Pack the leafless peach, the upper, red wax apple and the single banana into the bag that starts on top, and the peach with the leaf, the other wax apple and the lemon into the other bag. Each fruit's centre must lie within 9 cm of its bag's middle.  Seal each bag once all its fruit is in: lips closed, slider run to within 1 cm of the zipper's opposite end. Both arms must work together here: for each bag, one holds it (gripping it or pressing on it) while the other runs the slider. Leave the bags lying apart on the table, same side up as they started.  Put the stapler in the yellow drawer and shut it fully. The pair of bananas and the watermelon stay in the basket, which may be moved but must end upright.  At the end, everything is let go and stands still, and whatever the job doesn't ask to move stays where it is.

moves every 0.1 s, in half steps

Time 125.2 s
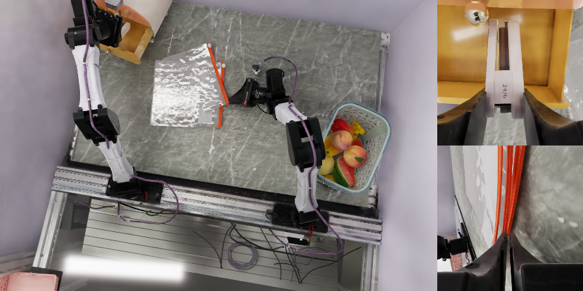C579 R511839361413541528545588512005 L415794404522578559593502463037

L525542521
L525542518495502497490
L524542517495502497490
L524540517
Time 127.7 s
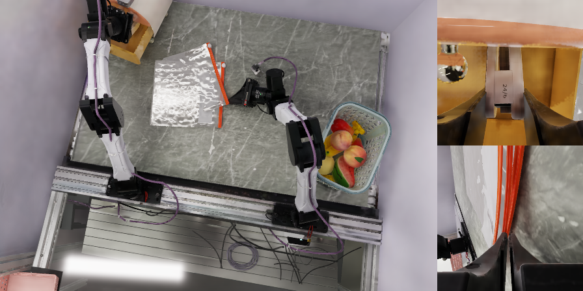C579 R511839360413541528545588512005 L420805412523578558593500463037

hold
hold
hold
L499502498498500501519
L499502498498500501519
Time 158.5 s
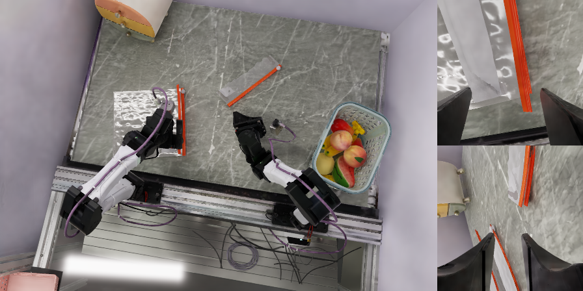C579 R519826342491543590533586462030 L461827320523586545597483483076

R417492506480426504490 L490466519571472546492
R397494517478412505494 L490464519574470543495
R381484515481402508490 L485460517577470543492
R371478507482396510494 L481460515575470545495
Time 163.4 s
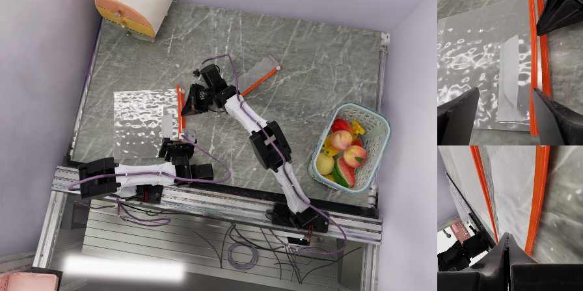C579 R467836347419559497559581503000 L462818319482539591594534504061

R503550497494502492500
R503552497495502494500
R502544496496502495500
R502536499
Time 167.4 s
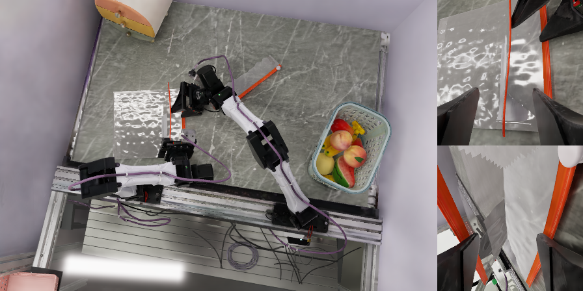C579 R462836347415553497553585503064 L461818319481538590594534505061

R501520489496504485500
R502520490496504485500
R502520490496504485500
R501520489496504485500
R501520489496504485500
R501520489496504485500
R501520489496502485500
R501520489496502485500
R501520489497502487500
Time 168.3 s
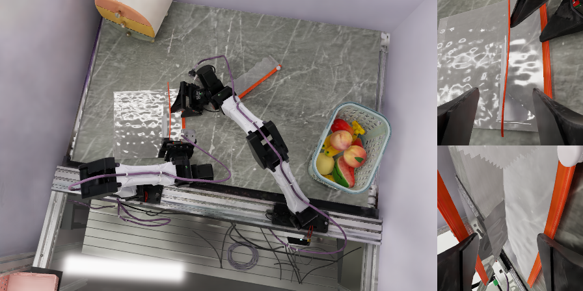C579 R462836347416554497554584502064 L461818319481538590594534505061

R504520489497502487500
R503520487497502487500
R503520487497502487500
R503520487497502487500
R503520487497502487500 L496516498500502503500
R503520487497502487500 L490532498501502507500
R504520489497502487500 L485546497499502508492
R503520487497502487500 L483550498500502510492
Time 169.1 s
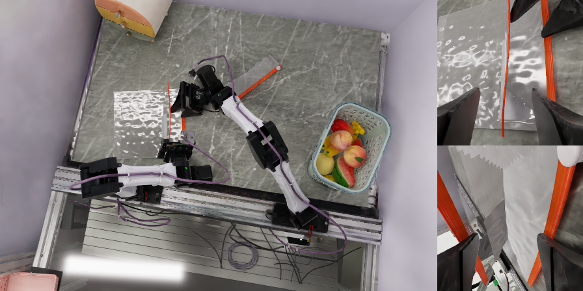C579 R462836347416554497554584502064 L460822318481538590593536504056

R503520487497502487500 L489544499500502510495
R503520487497502487500 L496530501501502507500
R503520487497502487500 L496526501502502506500
R504520489497502487500 L494524502
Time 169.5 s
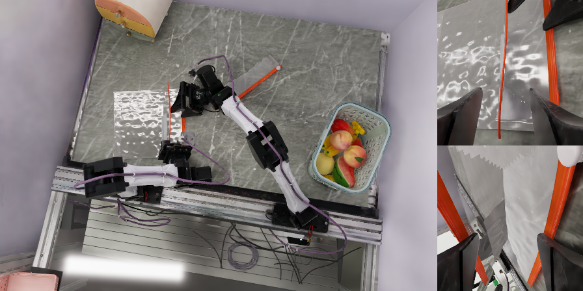C579 R462836347416554497554584502064 L459826318481538590593538504053

R504520489497502487500 L490528500501502507500
R504520489497502487500 L491526502502502509500
R503520487497502487500 L491526502502502509500
R503520487497502487500 L491524502502502509500
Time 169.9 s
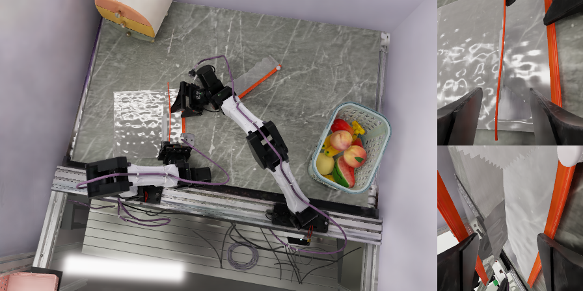C579 R462836347416554497554584502064 L458829318480538590592539504053

R503520487497502487500 L491518502501502507500
R504520489497502487500 L494510502502502506500
R504520489497502487500 L494508502502502506500
R504520489497502487500 L494506502501502507500
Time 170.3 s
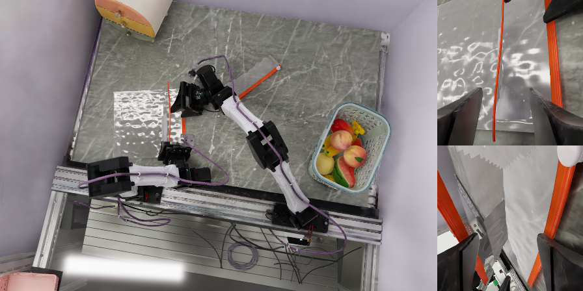C579 R462836347416554497554584502064 L458830318481538590592539503053

R503520487497502487500 L494506502501502507500
R503520487497502487500 L494504502501502507500
R504520489497502487500 L496504501
R503520487497502487500 L497500503
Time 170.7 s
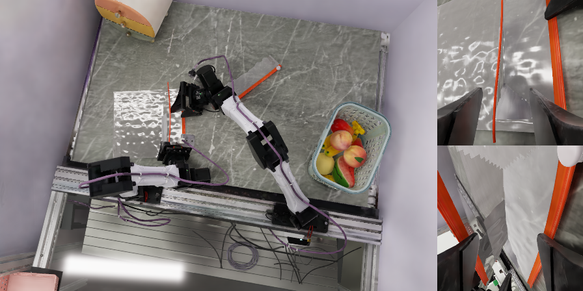C579 R462836347416554497554584502064 L458831318480538590591541502053

R503520487497502487500
R504520489497502487500
R504520489497502487500
R503520487497502487500
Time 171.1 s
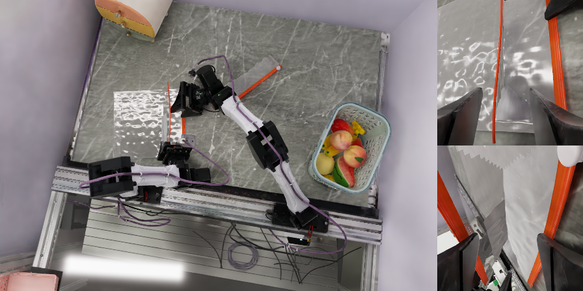C579 R462836347416554497554584502064 L458831318480538591591542502053

R503520487497502487500
R504520489497502487500 L500498500502500499491
R503520487497502487500 L500500500502500499491
R504520489497502487500 L500500500502500499482
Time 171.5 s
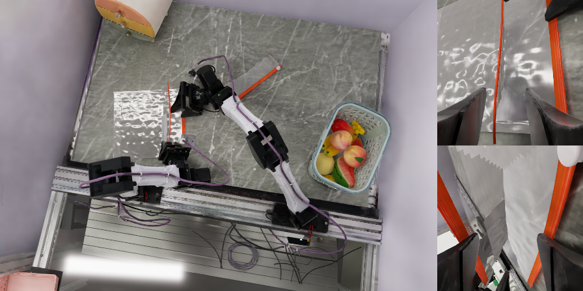C579 R462836347416554497554584502064 L457830318480537591591542502044

R504520489497502487500 L499500498500500500482
R504520489497502487500 L500500500500500500482
R503520487497502487500 L500500500499500498482
R504520489497502487500 L500500500499500498485
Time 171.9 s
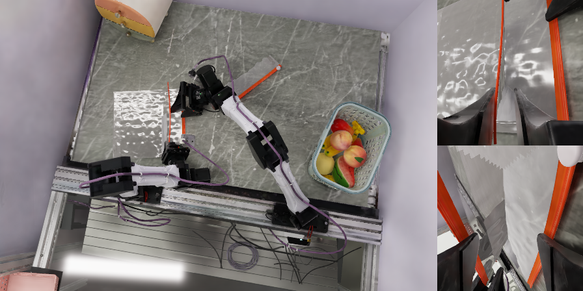C579 R462836347416554497554584502064 L457830318480537591591542502018

R504520489497502487500 L500500500499500498490
R504520489497502487500
R504520489497502487500
R503520487497502487500
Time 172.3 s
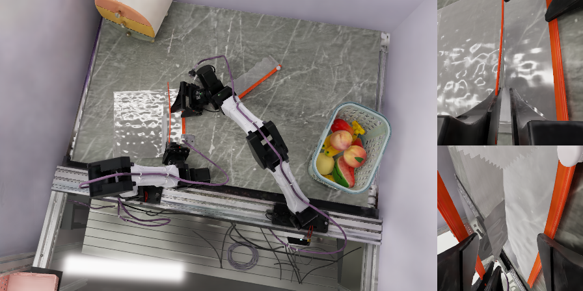C579 R462836347416554497554584502064 L457830318481537591591542502012

R504520489497502487500
R504520489497502487500 L499502498500500500494
R504520489497502487500 L499502498500500500494
R504520489497502487500 L499502498500500500491
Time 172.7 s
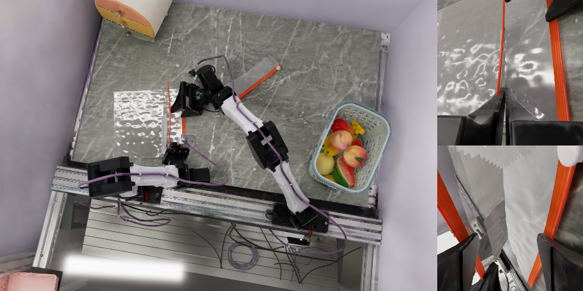C579 R462836347416554497554584502064 L457830318481537591591542502003

R504520489497502487500
R504520489497502487500
R504520489497502487500
R504520489497502487500
R504520489497502487500
R503520487497502487500
R504520489497502487500
R504520489497502487500
R504520489497502487500
R504520489497502487500
R504520489497502487500
R504520489497502487500
R504520489497502487500
R504520489497502487500
R504520489497502487500
R504520489497502487500
R503520487497502487500
R513510487496504493492
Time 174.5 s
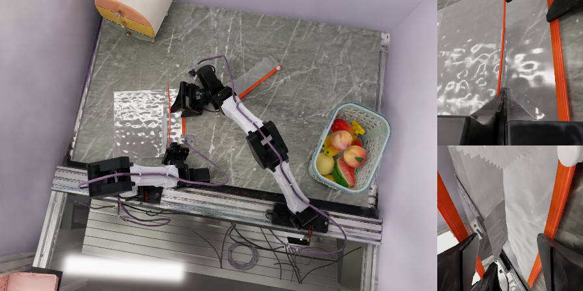C579 R462836347416554498554584502063 L457830318481537591591542502002

R524498485497504497492
R546488483497504503484
R563472485494504508484
R579462492493504511488
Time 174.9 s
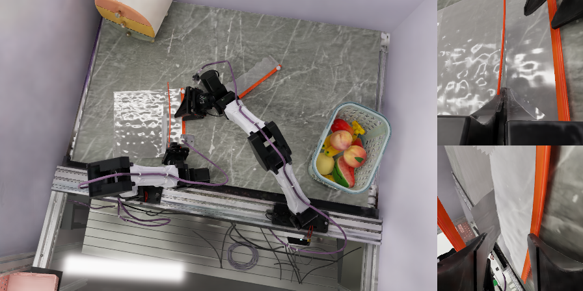C579 R466838343416554498554584500042 L457830318481537591591542503002

R588444506497502515500
R591432513502500519500
R591418523506500523500
R566418527512500521500 L483494501497510497499
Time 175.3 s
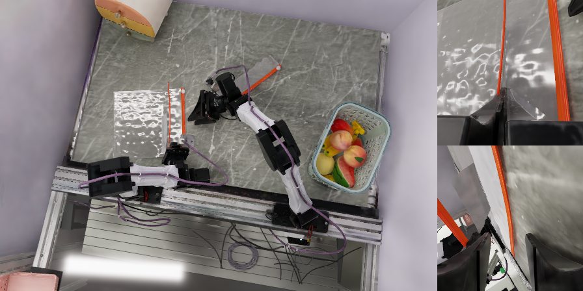C579 R478839341414551495551585492040 L457830318481536591591542502002

R538418528515500519500 L467484504496518493499
R516420526518498516500 L453476505496528488499
R507420525520498515500 L451472506494532492499
R506420523520498515500 L455468511495536497499
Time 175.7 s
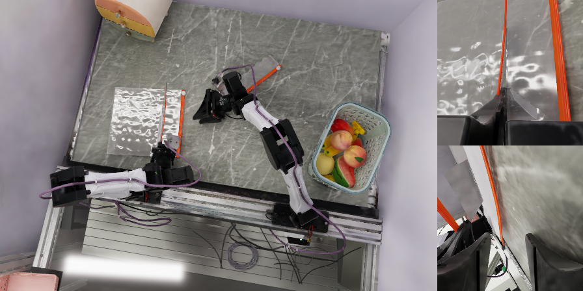C579 R481839342414550495550586491040 L450827318496539592596528492002

R506420523520498515500 L456468513497538503499
R505420522517498515500 L454468510498542507499
R500424518517498515500 L452472508499544511499
R477436498514518520505 L453478505490548519499
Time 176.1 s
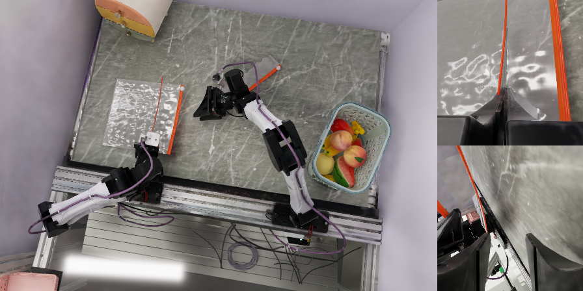C579 R482832344412547499547588496041 L441821321510537593598515483002

R453454477512536524505 L455488498479554522499
R434474461507556528509 L468488493488562517499
R410476465507566531506 L494464489503578500499
R400464478513572535509 L521450494516576492499
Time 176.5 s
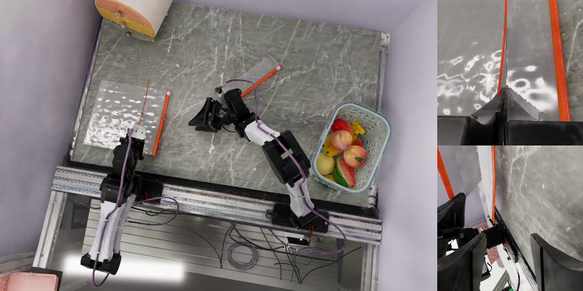C579 R476833333411542516541591489051 L429823322509549587596519479002

R406448492516578539506 L532450492521570491499
R436442516515564534500 L539452494522562492499
R463442533511548530500 L547454495523556494499
R485448545509534524500 L554456497522550498499
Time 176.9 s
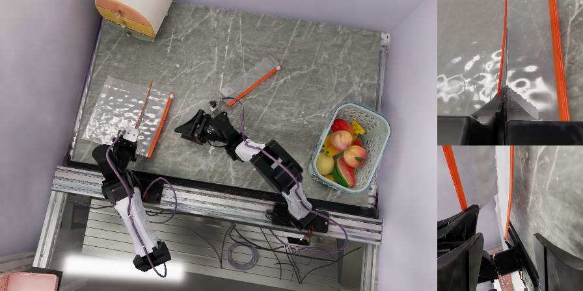C579 R466830329413532537529595487055 L428822321523546586594513468002

R495464538505524516500 L551458499520542502499
R500476528503518510500 L533460502518528506499
R501484523502514509500 L520462502516520507499
R500488516502510506500 L514464504515514506499
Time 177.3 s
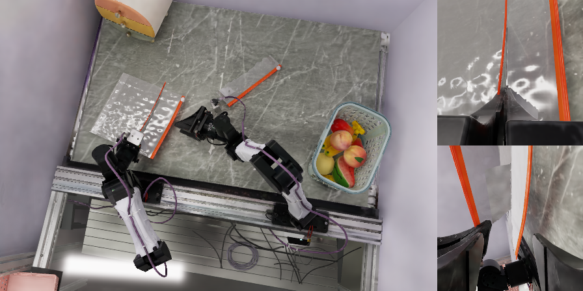C579 R466826332414527544523596487055 L432820321533543584589514457002

R500494510501506504500 L508468504512510506499
L505480503508506504499
R500506500 L500490503
R500508497 L498496501
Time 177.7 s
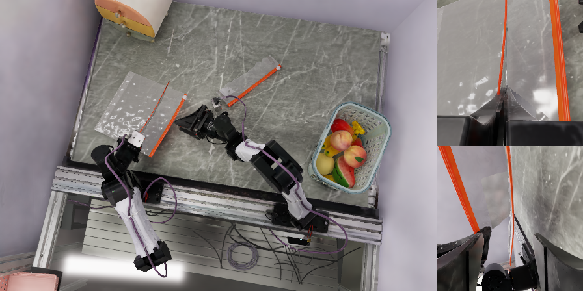C579 R466825334415525546521597487055 L434817321536540584587518454002

R500510497 L497498503
R500510497
R500508497 L496498501
R499508496 L496498501
R499508496
R500508497
R500508497
R485514504
R469518512
R458522521
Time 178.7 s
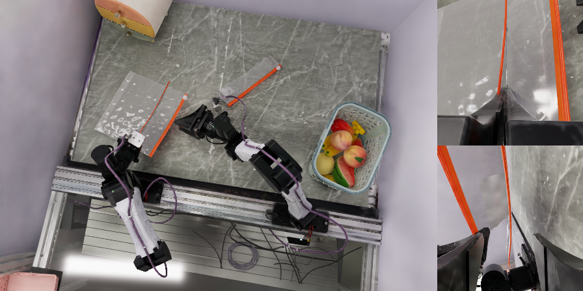C579 R465826335415525546521597487055 L434817321536540584587518454002

R449518523
R451512519
R461506509
R464506506
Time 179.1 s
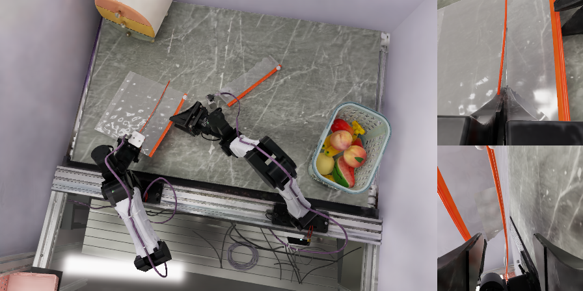C579 R461828338415525546522597487055 L434817321536540584587518454002

R467508507
R465508508
R464506509
R465506508
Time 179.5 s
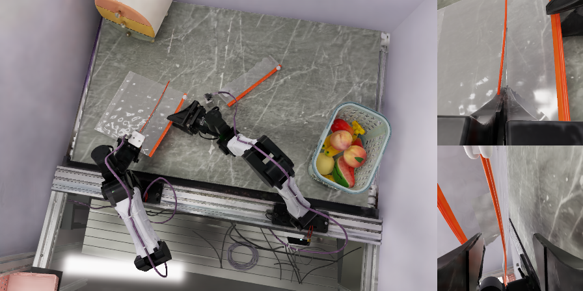C579 R459829339415526546522597487055 L434817321536540584587518454002

R465506508
R470506504
R474504500
R479502499
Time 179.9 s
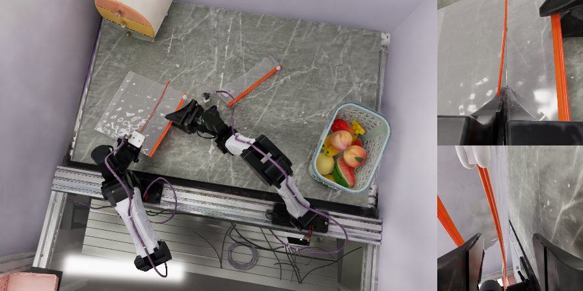C579 R457830340415526546522597486055 L434817321536540584587518454002

R479502499
R479500499
R479500499
R482500500
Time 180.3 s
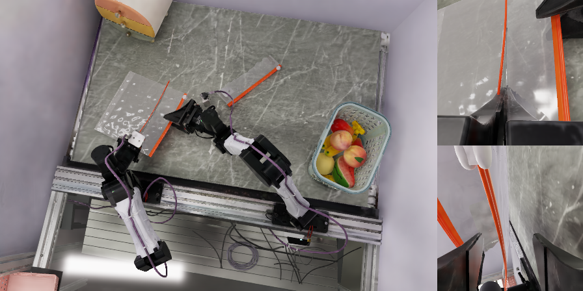C579 R455829340415526546522597487055 L434817321536540584587518454002

R489502499
hold
R503502503
hold
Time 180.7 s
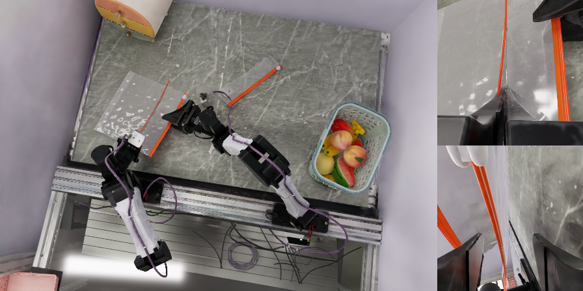C579 R454830339415526546522597486055 L433817321536540584587518454002

hold
hold
R501498502500500500490
R501498502500500500490
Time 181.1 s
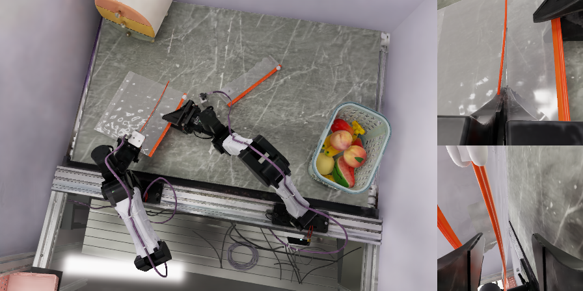C579 R454830339415526546522597486050 L433817321536540584587518454002

R501498502500500500481
R501498502500500500481
R501498502500500500481
R501498502500500500481
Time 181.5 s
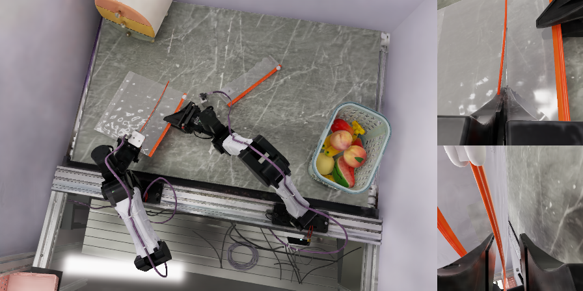C579 R454830339415526546522596486024 L433817321536540584587518454002

R501498502501500502486
R501496502501500502492
hold
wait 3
R500498500501500502494
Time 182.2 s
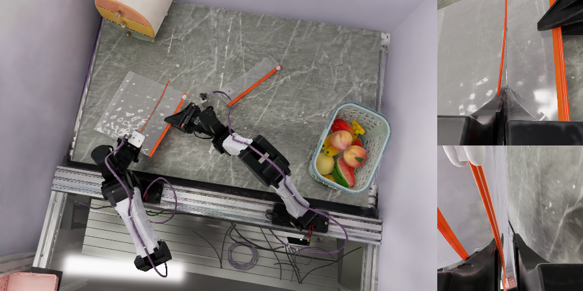C579 R454830339415526546522596486012 L433817321536540584587518454002

R500498500501500502494
R500496500501500502490
hold
hold
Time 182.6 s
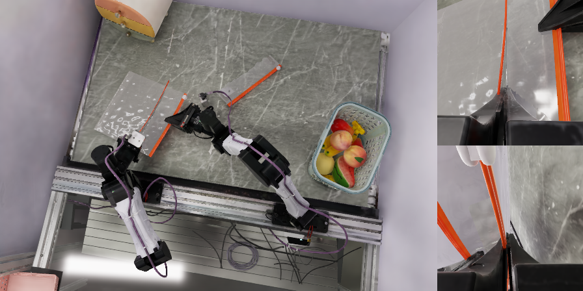C579 R454829340415525546521597487002 L433817321536540584587519454002

hold
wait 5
R500518500 L506506498502504512499
R500532500 L509510495503508523499
R500544500 L512514496500500541499
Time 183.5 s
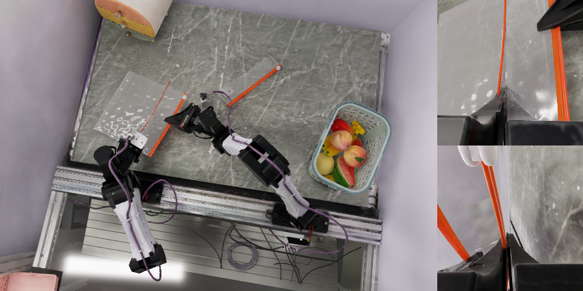C579 R454830340415524546521597487002 L434817321535540585584527453002

R502554499 L512520493495490551499
R502550499 L511520491508480548499
R497538497 L501520486522470539498
R493528498507498499500 L499526483528476531498
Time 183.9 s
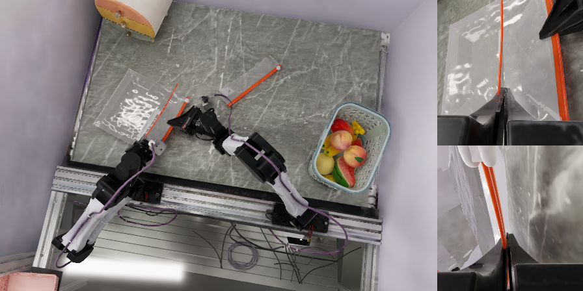C579 R455839340415528545523596483002 L440815320528540587572552453002

R492518499510500502500 L494532487532482530498
R492512499502500493500 L489522493527484524498
R492506499496500485500 L487506497520486518498
R490502500487500475500 L489494499511486514498
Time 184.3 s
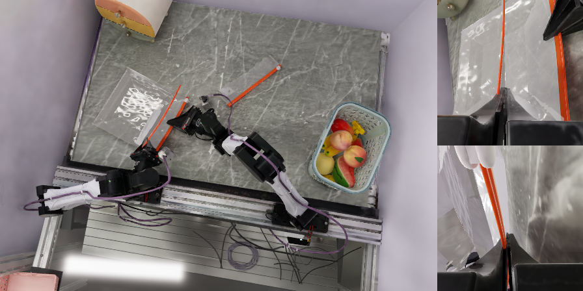C579 R455839340415528545523596485002 L441816318523531592565566462002

R490498500483500467500 L489488499511488517498
R491490502481502461500 L490476498511490517499
R496486501480502457500 L493472498511492514499
R497486503479504455500 L493470498511494514499
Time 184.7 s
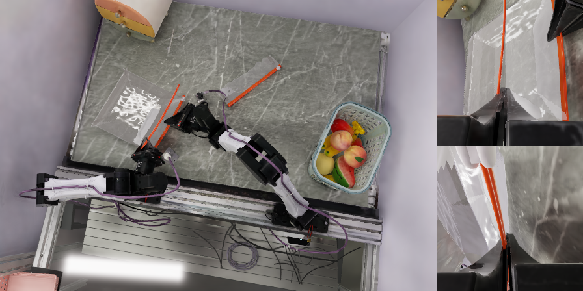C579 R452838340419543540537590478002 L441813318517529594559574467002

R498486501479504452500 L496472498513496515499
R501484502479506452500 L497472497511496517499
R503484500478506451500 L500472497512496518499
R509488498484506461500 L497482497510498512499
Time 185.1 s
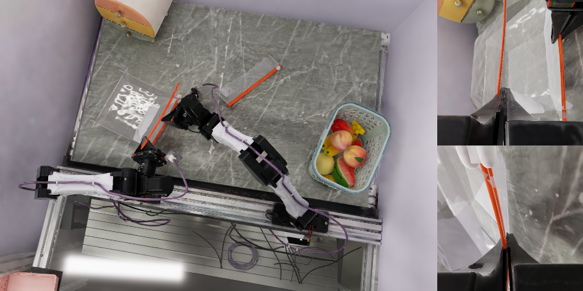C579 R450835341428561534553579470002 L442808317514525596551581471002

R510494497490506472500 L494492499507498505499
R512502498496508483500 L493502498
R508502501500506490500 L494502499
R506502501501506492500 L494502499
